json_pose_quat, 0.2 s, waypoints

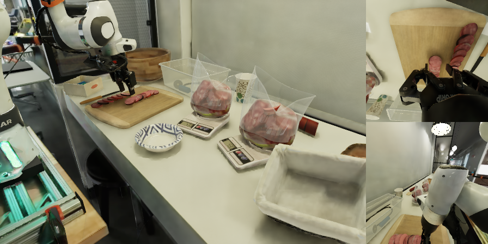R 455 179 76, 18 2 -98, -13 99 0, 63. Camera 1 -667 416, 59 66 -47, 73 -68 -3
{"arm": {"position": [0.455, 0.179, 0.076], "rotation": [0.093, -0.063, 0.994, 0.005], "gripper": 0.063}}

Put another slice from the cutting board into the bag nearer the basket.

{"arm": {"position": [0.458, 0.181, 0.061], "rotation": [0.094, -0.063, 0.994, 0.006]}}
